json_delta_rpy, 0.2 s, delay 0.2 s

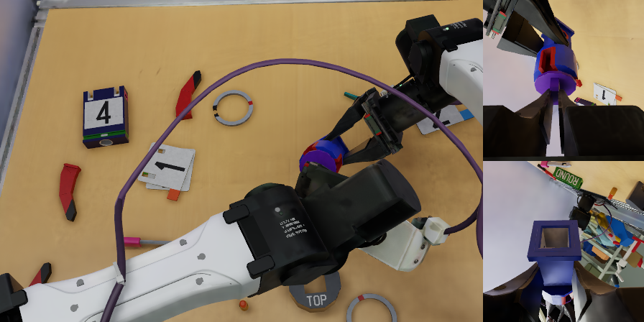R 353 -36 146, -30 82 -49, -71 -54 -46, 31. L 290 -20 209, 64 -21 -74, -68 29 -68, 9. Camera 2 -2 854, 43 12 -90, 6 -99 -10

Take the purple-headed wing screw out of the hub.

{"right": {"position": {"x": -0.1, "y": -0.1, "z": -1.4}, "rotation": {"roll": -0.2, "pitch": -0.3, "yaw": 0.0}, "grip": 0.19}, "left": {"position": {"x": 0.6, "y": -1.1, "z": 2.0}, "rotation": {"roll": -8.2, "pitch": 3.5, "yaw": 9.7}, "grip": 0.00}}
